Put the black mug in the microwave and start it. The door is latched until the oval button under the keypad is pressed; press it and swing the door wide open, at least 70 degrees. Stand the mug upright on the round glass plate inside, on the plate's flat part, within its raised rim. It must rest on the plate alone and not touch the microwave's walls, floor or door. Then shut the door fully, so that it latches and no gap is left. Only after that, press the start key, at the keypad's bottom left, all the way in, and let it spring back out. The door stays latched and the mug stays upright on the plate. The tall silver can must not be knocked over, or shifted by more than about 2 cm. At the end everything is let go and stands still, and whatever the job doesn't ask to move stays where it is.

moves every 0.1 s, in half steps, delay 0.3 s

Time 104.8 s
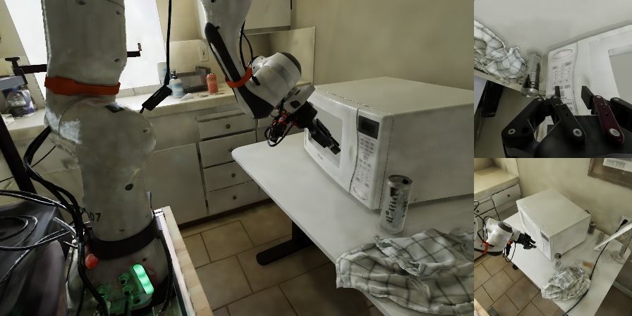C524 R570579427566572480527502596046e465456378

R489490492498500501517
R494494496498500501507
R496498500
hold
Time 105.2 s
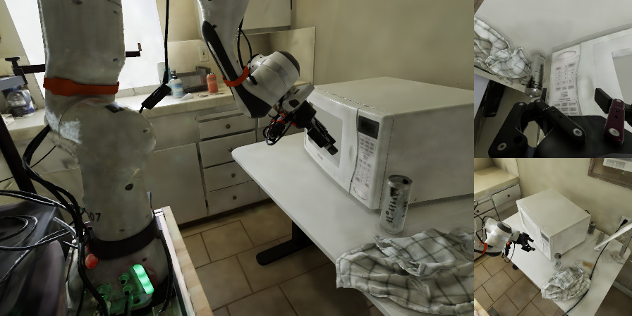C524 R568579425565573479527504596084e464455377

hold
R504502503
R505502502
R504502500
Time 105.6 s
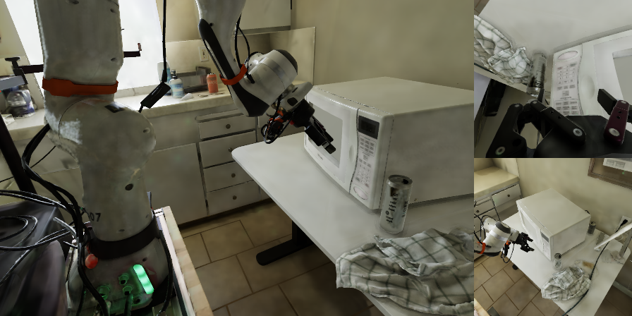C524 R567578424565573478527505596088e463454376

R505502502
R505502502
R505502502
R505502502
R504502503
R504502503
R504502503
R504502503
R504502503
R504502503
R501502502
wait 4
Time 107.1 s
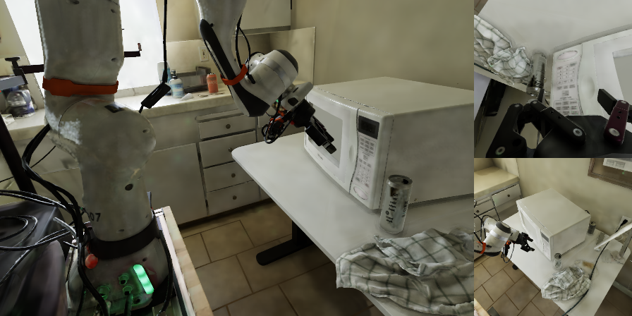C524 R567578424565573478527505596088e464454376

hold
hold
hold
hold
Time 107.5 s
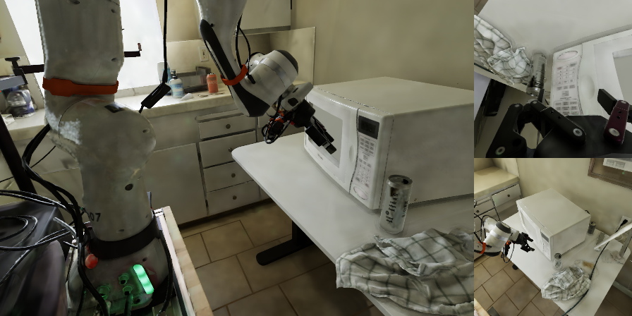C524 R567578424565573478527505596088e464454376

hold
hold
hold
hold
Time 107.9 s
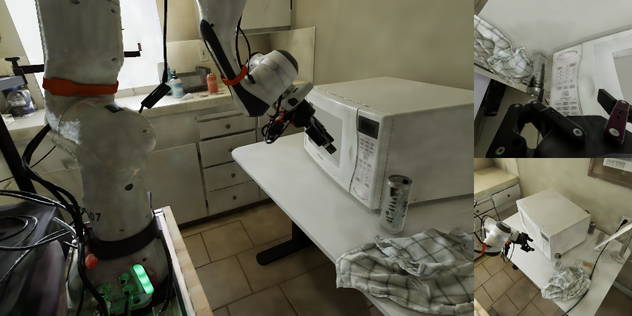C524 R567578424565573478527505596088e464454376

hold
hold
hold
hold
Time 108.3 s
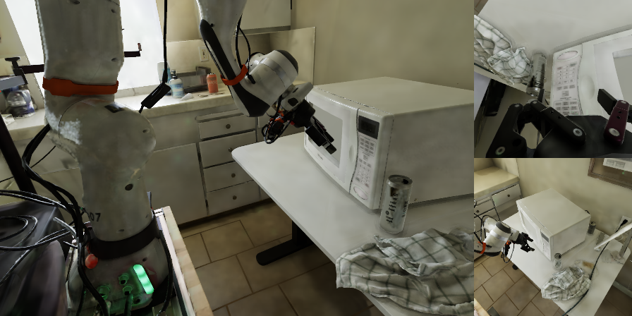C524 R567578424565573478527505596088e464454376

done
